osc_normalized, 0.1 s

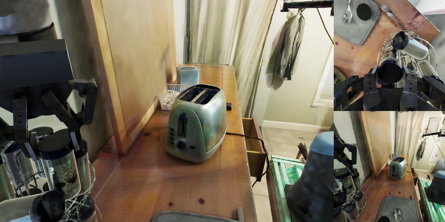R 489 326 276, 13 -16 -98, 76 66 -1, 42. Camera 267 509 437, 27 -86 -44, -96 -29 -3

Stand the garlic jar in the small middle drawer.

[-0.038, -0.067, 0.080, -0.001, 0.000, 0.013, 0.96]
